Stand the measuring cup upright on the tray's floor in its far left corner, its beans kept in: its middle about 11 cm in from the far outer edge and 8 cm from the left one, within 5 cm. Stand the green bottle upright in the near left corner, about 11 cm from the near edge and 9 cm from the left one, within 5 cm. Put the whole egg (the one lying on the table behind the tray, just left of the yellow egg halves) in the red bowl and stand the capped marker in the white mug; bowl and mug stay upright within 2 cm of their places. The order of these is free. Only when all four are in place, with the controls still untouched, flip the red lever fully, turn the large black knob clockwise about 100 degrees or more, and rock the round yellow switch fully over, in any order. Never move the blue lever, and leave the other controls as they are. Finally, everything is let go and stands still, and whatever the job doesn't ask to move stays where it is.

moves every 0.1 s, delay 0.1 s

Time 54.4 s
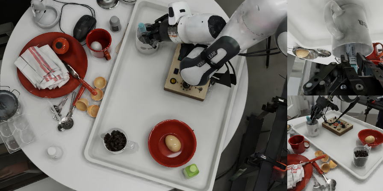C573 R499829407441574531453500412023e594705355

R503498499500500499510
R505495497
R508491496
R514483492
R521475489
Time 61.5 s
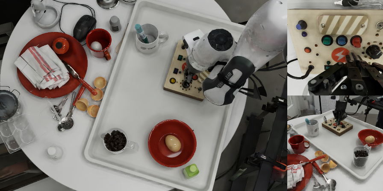C573 R536845375482598507468501405000e591688342

R513490491
R514490491
R516490490
R516490490
R515490490
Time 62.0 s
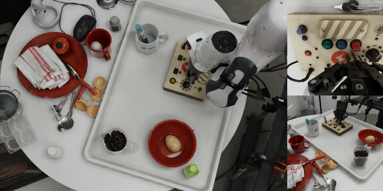C573 R537846374480598508468501405000e592688342

R514490490
R512490490
R512490490
R509490491
R506490494
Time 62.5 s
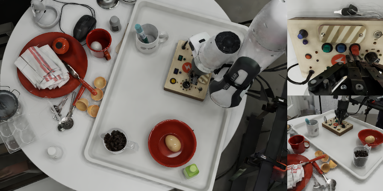C573 R540845373480598507469501405000e593687342

R502492496
R500495498
R498498500
R497500501
R497501501
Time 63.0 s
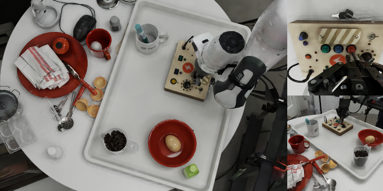C573 R541843371480598506470500405000e595684342

R498502501
R498502502
R497501502
R497501502
R497501502
R498501501
